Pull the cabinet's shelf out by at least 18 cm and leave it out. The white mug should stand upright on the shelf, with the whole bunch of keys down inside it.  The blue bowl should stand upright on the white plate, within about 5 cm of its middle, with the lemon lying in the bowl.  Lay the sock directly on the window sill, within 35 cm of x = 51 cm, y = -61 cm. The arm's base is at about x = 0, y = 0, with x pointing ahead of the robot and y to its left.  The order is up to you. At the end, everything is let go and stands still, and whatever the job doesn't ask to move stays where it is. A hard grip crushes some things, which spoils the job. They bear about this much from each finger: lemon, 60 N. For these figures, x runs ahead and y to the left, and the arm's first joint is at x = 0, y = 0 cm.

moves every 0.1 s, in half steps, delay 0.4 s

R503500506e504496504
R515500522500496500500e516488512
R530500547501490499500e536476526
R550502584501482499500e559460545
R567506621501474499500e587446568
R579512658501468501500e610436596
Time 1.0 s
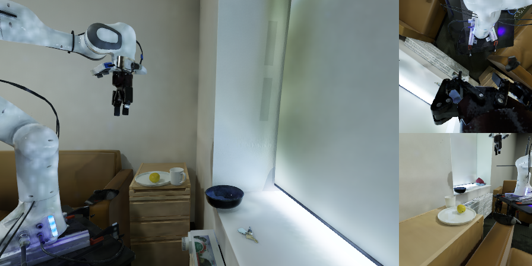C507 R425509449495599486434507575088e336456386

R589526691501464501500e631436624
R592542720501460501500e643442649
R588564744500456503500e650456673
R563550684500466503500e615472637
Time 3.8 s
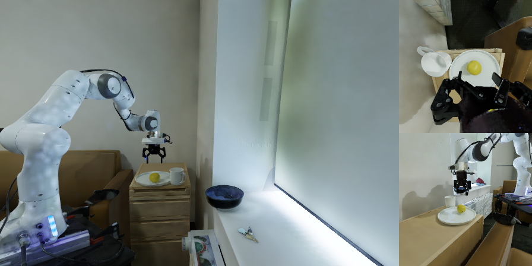C507 R427593579500600498400500494088e389476479

R500504503
hold
hold
hold
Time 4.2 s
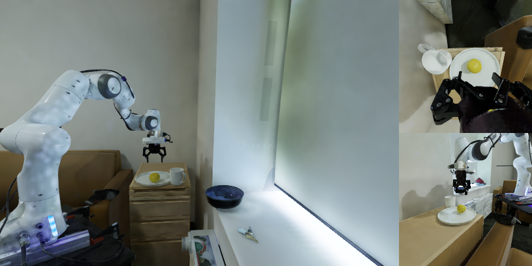C507 R427592580500600500400500493088e389476479

hold
hold
R496526507
R492556514
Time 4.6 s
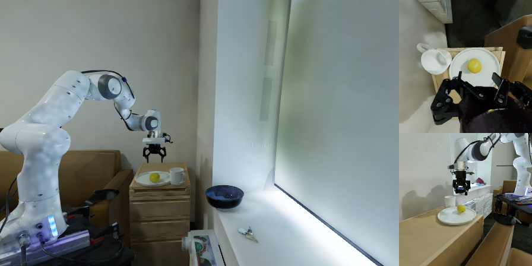C507 R427593581500600500400500493088e389477479

R491566516
R491584519
R493590519
R496578516
R499582513
R500584511
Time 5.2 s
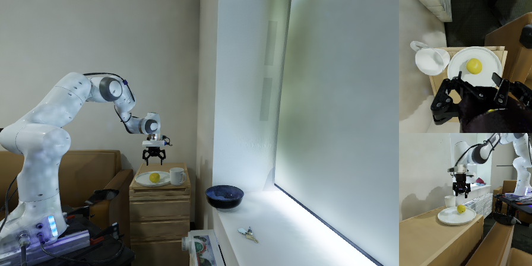C507 R426599582500600500400500492088e389480481

R502574510
R503560508
R502546507
R503528506
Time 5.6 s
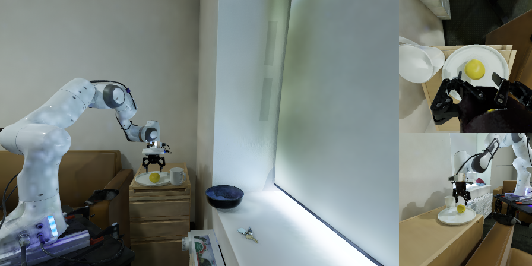C507 R425610583500600500400500492088e390486485

R503518506
R503508503500504500460
R501500501500504500460
R503496500500504500460
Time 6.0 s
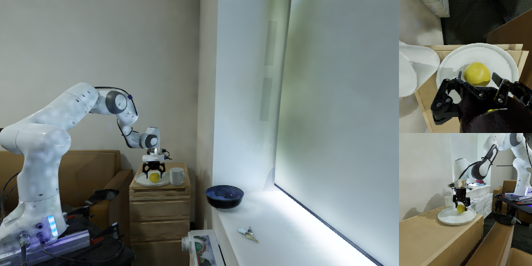C507 R424621583500600499400499491088e391492488

R501496499500504500460
R501496496499504499460
R500494494499504499460
R500474494499504499460
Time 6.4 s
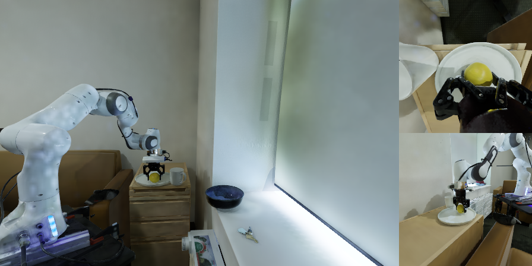C507 R424623584499600500400499492072e391494489

R500454494499504499460
R495418482
R491384469
R479366438
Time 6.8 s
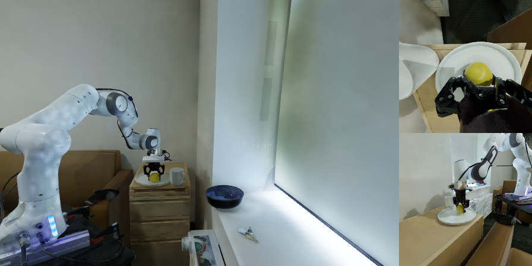C507 R425623584500600500400500492066e391494489

R466360408494504500490
R468394409493504502490
R462402392493504502490
R457406382493504502490
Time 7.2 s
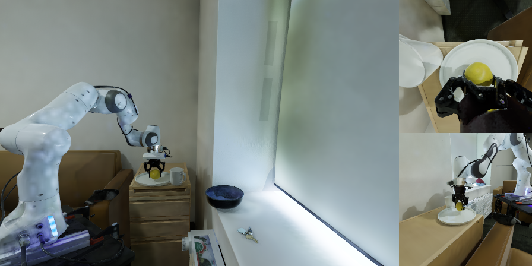C507 R425615586500600502400501492066e391490487

R454398371493504502490
R460416394493504502490
R460408391496504502490
R468434412496504502490
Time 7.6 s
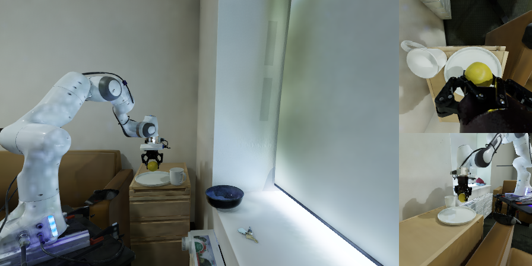C507 R423601579501600502400501492066e388477479

R474454429494504500490
R480472445494504500490
R485484458494504500490
R486488465494504500490
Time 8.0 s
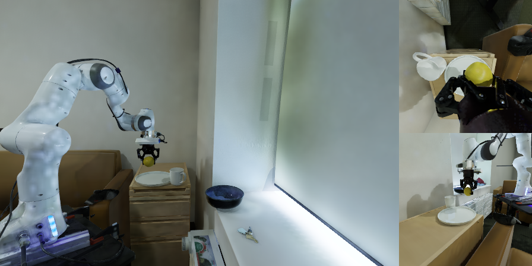C507 R419590569500600502400500492066e385466471

R488488469494504500490
R489486473
R494486480
R497488489
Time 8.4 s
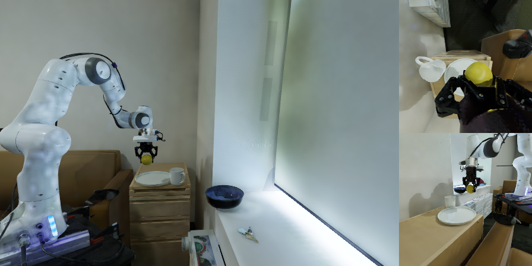C507 R418587565500600501400500492066e383462466

R501494496
R504500498
R504506501
R504506504
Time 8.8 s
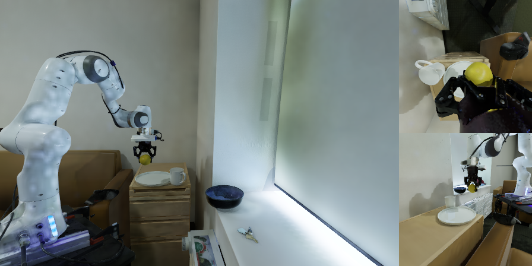C507 R416586562499600500400499494066e382460465

R504506504
R503504506
R503504506
R503504506
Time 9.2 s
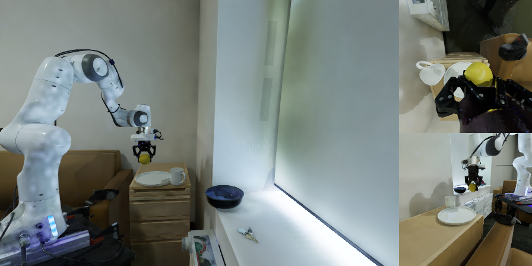C507 R416585561500600499400500494066e382459463

R502504507
R502504507
R520504502e509504503
R570504487501506501490e525506499
R643502462501512501490e549510492
R723500425501520501490e576514481
R785500382501524501490e600520468
R718502404501518501490e579516475
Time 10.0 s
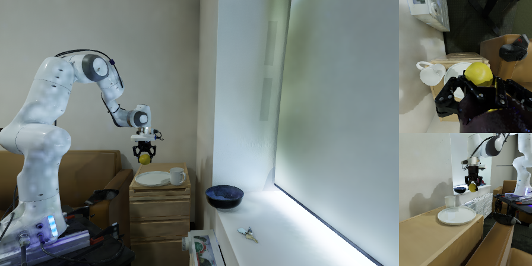C507 R417585560500600499400500494066e383460463

R727502374500518503490e585520465
R729502345500520503490e587522455
R669500382502514504490e567518464
R690500344502518504490e575520450
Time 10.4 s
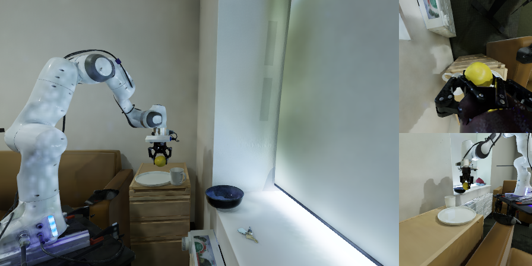C507 R442585551501600499400501504066e390460461

R686500318502518504490e575520441
R683498299503520503490e575522433
R659498306503518503490e566520433
R609500358503512503490e548516449
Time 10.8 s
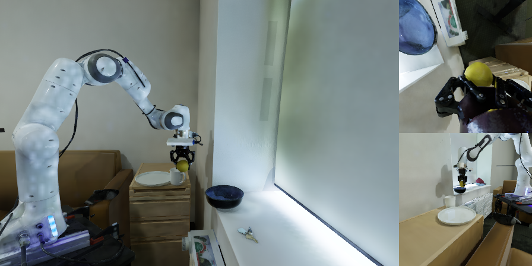C507 R481585525501600499402501518066e404463454

R555500433504504504490e528512474
R517500494504498504490
R498498523504494504490
R495498526504494504490
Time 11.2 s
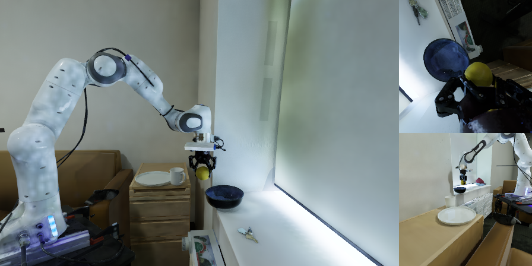C507 R505585497501600498404502529066e412465445

R498498517503496503490
R500498511
R503498508
R502500507
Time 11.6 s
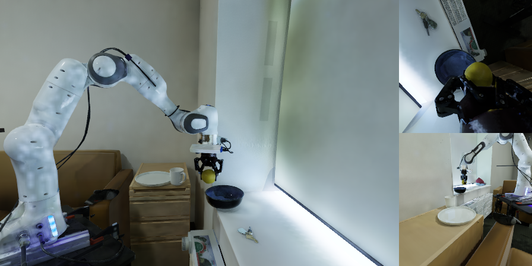C507 R512586487501600498405502532066e415466442

R502500504
hold
hold
hold
